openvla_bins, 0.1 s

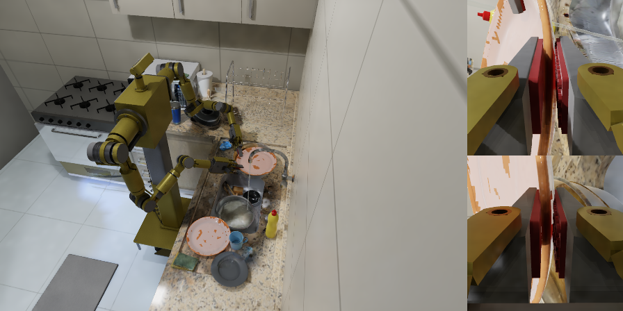R 40 71 1759, 81 10 57, -42 78 47, 5. L 42 -4 1834, 21 89 -41, -38 46 81, 6. Camera 1634, 0 -72 -69

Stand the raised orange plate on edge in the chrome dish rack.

128 128 128 129 128 128 101 128 129 129 129 129 128 0
